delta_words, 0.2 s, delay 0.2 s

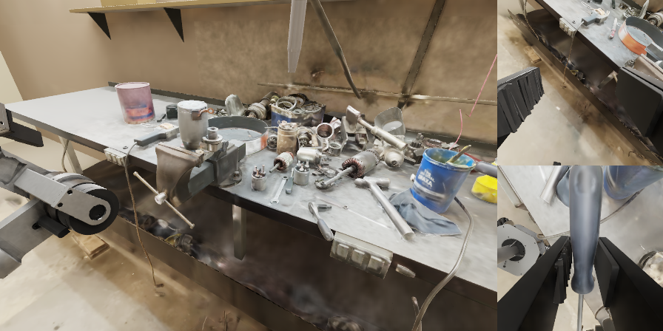R 518 242 383, -7 99 13, 88 0 48, 22. L -420 176 382, -2 62 78, 95 -24 22, 72. Base. Camera 441, 0 49 87, 100 -1 0

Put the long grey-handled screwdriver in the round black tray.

R left 94 up 10 near 30 tipaway 0 close 22 L right 0 tipaway 0 B500500500
